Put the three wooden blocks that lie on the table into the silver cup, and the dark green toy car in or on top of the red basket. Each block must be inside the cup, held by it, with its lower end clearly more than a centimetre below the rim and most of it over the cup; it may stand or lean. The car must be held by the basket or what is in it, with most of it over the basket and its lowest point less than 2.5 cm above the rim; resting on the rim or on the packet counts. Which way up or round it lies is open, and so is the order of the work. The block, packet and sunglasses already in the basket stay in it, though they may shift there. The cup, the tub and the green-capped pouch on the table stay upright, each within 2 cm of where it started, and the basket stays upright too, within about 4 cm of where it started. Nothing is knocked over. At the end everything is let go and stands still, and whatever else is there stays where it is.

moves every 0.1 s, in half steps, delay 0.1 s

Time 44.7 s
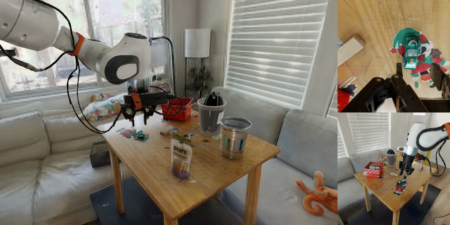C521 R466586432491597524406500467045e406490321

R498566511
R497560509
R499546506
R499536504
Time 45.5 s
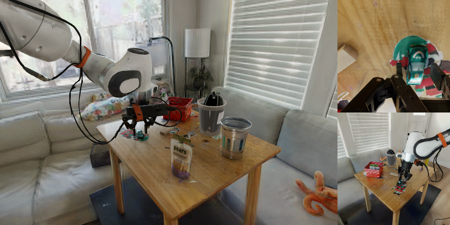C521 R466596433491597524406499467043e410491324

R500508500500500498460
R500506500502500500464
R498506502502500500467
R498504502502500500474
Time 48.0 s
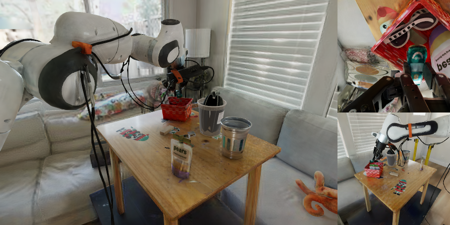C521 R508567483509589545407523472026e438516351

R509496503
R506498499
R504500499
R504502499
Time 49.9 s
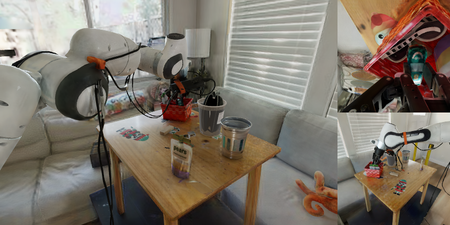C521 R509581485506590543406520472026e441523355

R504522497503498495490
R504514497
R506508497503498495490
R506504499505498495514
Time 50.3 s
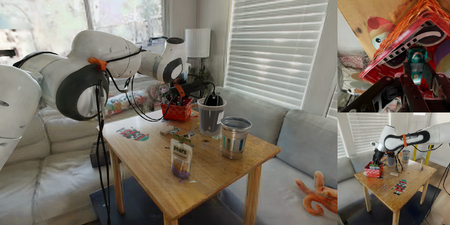C521 R509583485506590543406520472026e442523355

R504504499505498495512
R501504496504498497512
R501502494502498498506
R499484492
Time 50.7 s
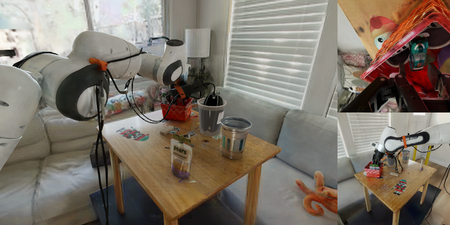C521 R510585486508589545407522471038e442522355

R497466492
R493436495
R491412496
R487406486495504507508
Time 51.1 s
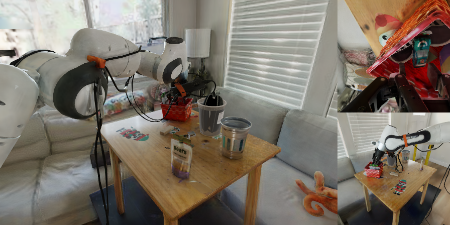C521 R511579486509588546407525472038e441521354

R484406477494510509508
R478434459489522516506
R471462442484532521500
R465494417473548529500
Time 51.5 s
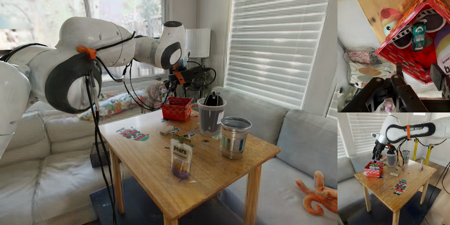C521 R509567481509590543405520477046e439517352

R461516397464560535500
R457536386457570534500
R455544384453576533500
R455556388448578530500
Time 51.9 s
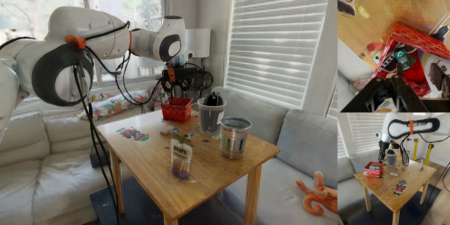C521 R505571467503597525400502505045e436514350

R459564394446578526500
R466564411451572519500
R471560428456564514500
R479550453465550508500
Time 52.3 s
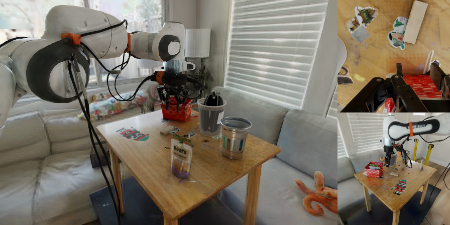C521 R500580451496600501408496540045e435514351

R484538468472538505500
R489520486480524504500
R491506497488514502500
R494498503492508499500
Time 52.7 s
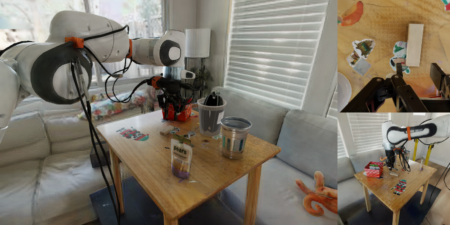C521 R499586447493599492415498552045e435515353

R495494505494506499500
R495494505494506499500
R495494505494506501500
R497494507494504501500
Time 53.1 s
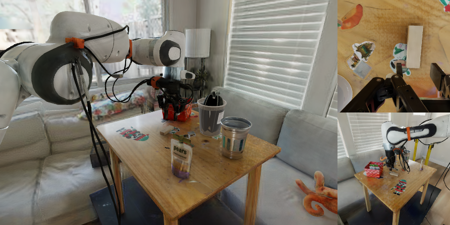C521 R498586446493599491416499554045e435516353

R502494510
R506494509
R505496505
R504498501
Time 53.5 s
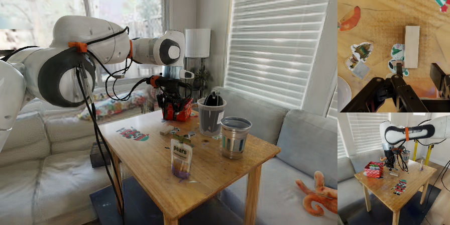C521 R498585448492599489416500555045e436518355

hold
hold
hold
hold
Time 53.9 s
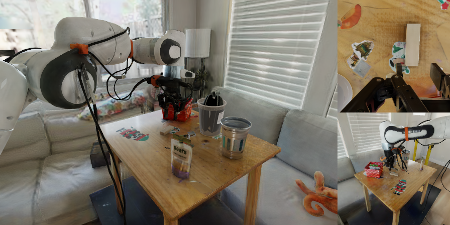C521 R498585448492599489416500555045e436519356

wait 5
R497514496
R495530495
R495546493
R497558496
R502556498
R502548498
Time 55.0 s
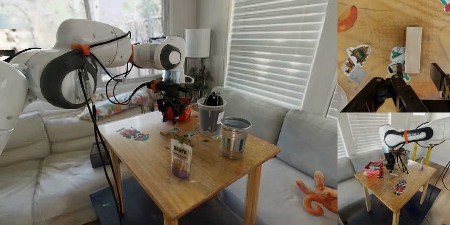C521 R497592447491599487416500554045e436519356

R504536497506500497500
R504526499506500497500
R504516499506500497500
R504508499506500497500
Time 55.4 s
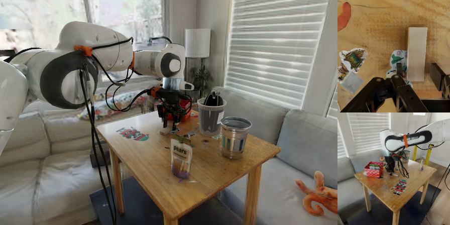C521 R497598446491599487416499554045e436519355

R504500499505500495490
R504498499506500497490
R502498500506502497460
R502498502506502497464
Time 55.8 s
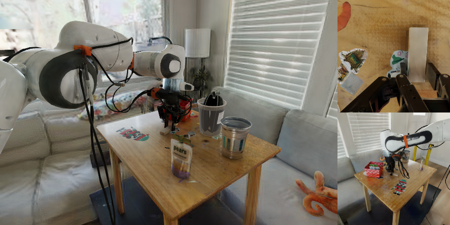C521 R497598447492599488416500554033e436518355

R502498500504502497467
R498498500502500500477
R498486500502500500477
R498472502502500500477
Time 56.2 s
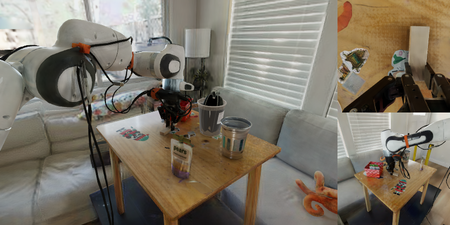C521 R498597446493599489416500554023e436517354

R504442497
R507416493504498499490
R526398473510490500490
R542390454514484501490
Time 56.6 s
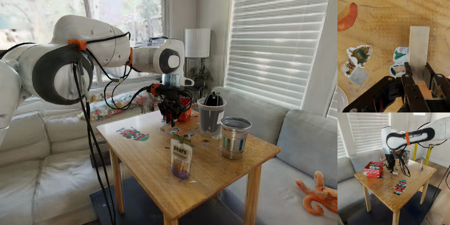C521 R499589446495600491416500554023e435514351

R564394426523474502490
R575400407529468503490
R581410398533464502490
R583416398536460500490
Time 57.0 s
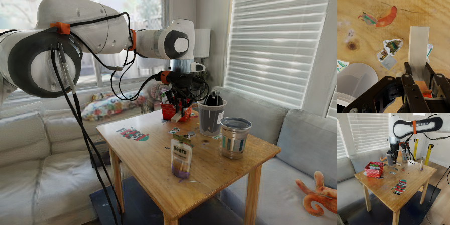C521 R513573434497600502409496542023e435508342

R584422400538460495490
R582426404539458493490
R583430408541458491490
R586432411541458489490
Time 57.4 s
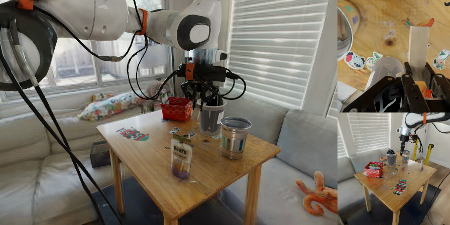C521 R528561416498598519403493523023e434502330

R582442424538462487490
R576450436534466486490
R558464459528474487490
R543474478523480490490
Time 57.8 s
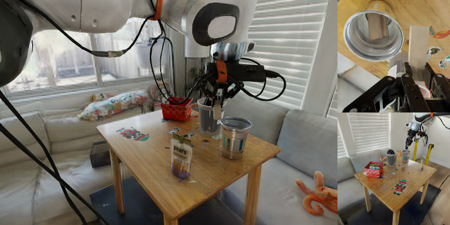C521 R540554402499594534400497506023e435500323

R522482500515486493490
R510488512511490496490
R505490517508494497490
R503490518508494497490
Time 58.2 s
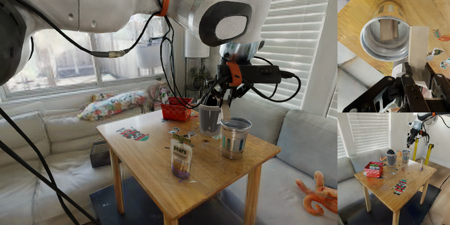C521 R543553400499593537400499502023e435500322

R505490517508496499490
R503490518508496499490
R504492513506498499490
R504494509
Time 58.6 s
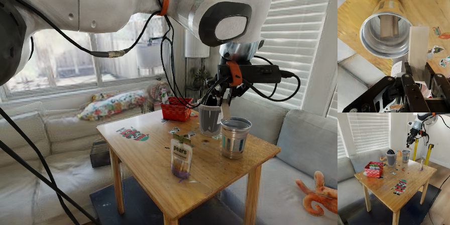C521 R543552402500592540400499500023e435500322

R503496506
R503498504
R502498502
hold
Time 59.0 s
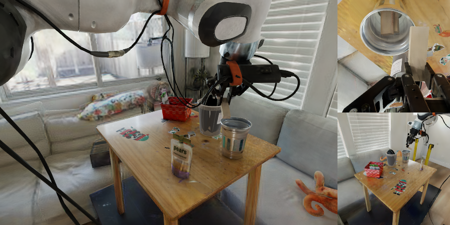C521 R543552402500591541400500500023e435500322

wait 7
R506500501506500501490
R513498502514500499490
R524496500528500499490
R536496496540500499490
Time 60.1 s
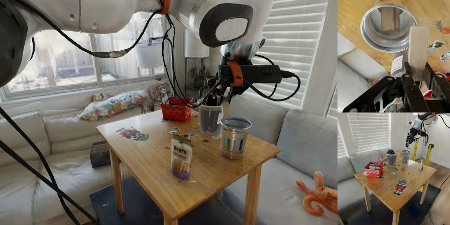C521 R544551404499589546400500500023e436500321

R541502493547500500490
R543508490549500499490
R533532494540500499490
R526552497532500498490
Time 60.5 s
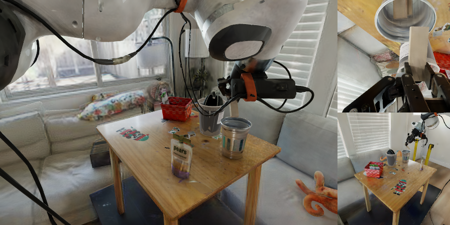C521 R552550403499574567400499500023e439501318

R510578500520500498490
R498592502510500498490
R490588502
R488576502
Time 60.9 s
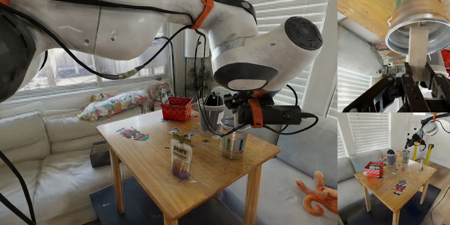C521 R555562403499568573400499499023e442503317

R487556498
R489544496
R489534496
R489528496
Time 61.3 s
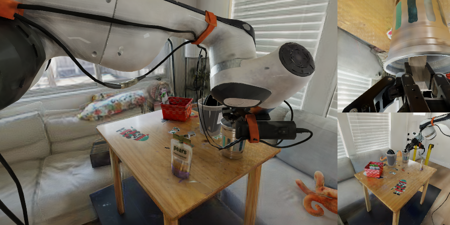C521 R554570403499568573400499499023e443504318

R489520496
R491512496
R491506496500500498514
R491504496500500498513
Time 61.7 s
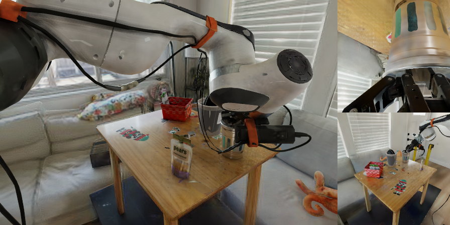C521 R554572403499568573400499499023e443504318

R491504496500502498513
R491504496500502498506
R489492496
R489480496
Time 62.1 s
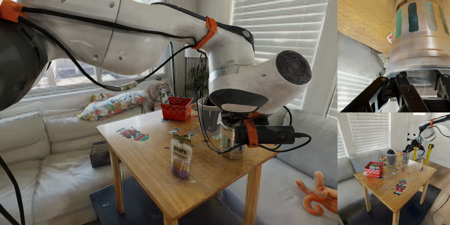C521 R554572404500568573400500500035e443504318

R491450496
R491428494
R491418494484500501540
R491414494468500504540
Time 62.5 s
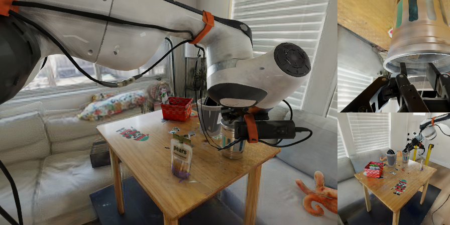C521 R554565403502568573400502500037e441503318

R490426492448500505540
R493436495434500506540
R497454494432502506531
R507468495436504505522
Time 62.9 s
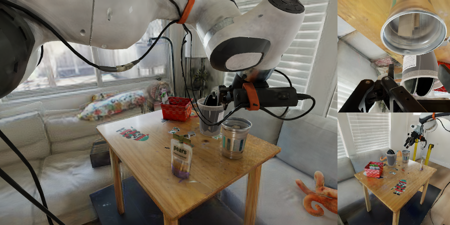C521 R551554403500585553400502497075e441503320

R517488493450506505513
R525500489460508503500
R526508487472508503500
R522508488482506503500
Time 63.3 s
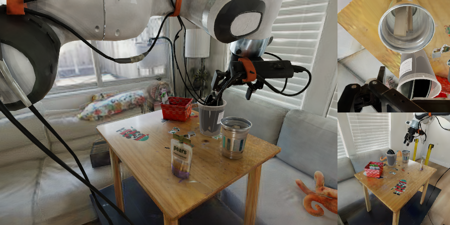C521 R551551403500593536400501497088e444507325

R518504487486506502500
R512502486488506502500
R508502486488506502500
R506502487488506502500
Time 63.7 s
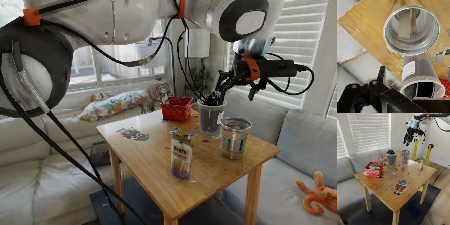C521 R552552403499594534400500497088e447509327

R505500493492506501500
R506500497496504501500
R504498499
hold
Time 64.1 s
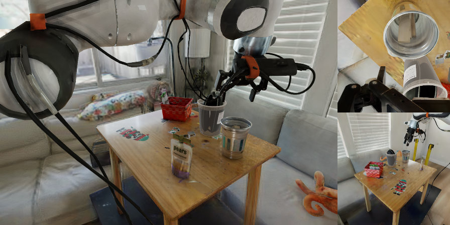C521 R553552402500595531400500500088e448510328

hold
hold
hold
hold
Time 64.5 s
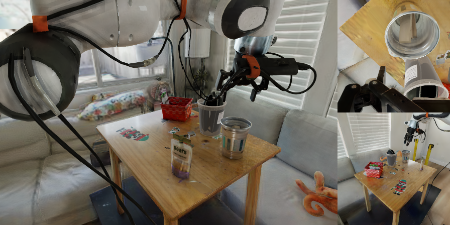C521 R553552402500595531400500500088e448511328

hold
hold
hold
hold
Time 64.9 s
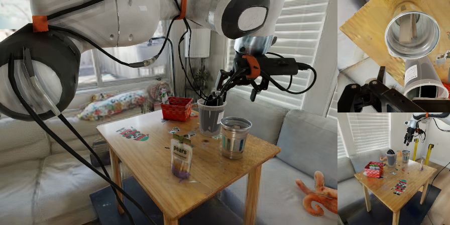C521 R553552402500595531400500500088e448511328

hold
hold
hold
hold
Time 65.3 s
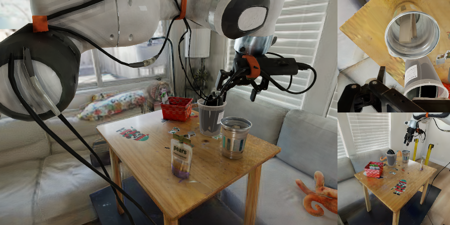C521 R553552402500595531400500500088e448511328

hold
hold
hold
hold
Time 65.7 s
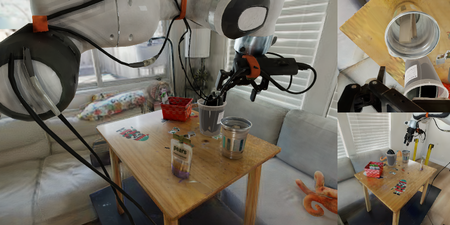C521 R553552402500595531400500500088e448511328

done
